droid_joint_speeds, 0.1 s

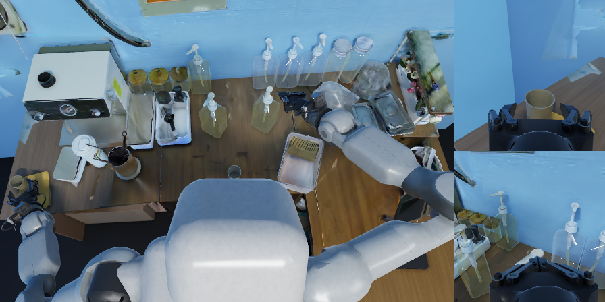R joints 41 24 -92 99 91 -8 0, 651 -194 299, 72 48 -50, 56 -83 0, 0. L joints 81 -41 -45 -62 -62 -4 -13, 364 837 69, 63 68 -36, 73 -68 0, 76. Camera -15 -36 1276, 40 2 -91, 1 -100 -2

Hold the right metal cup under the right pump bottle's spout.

[0.00, 0.00, 0.00, 0.00, 0.00, 0.00, 0.00, 1.00, 0.68, -0.11, -0.23, -0.75, 0.05, -0.06, -0.06, 0.14]
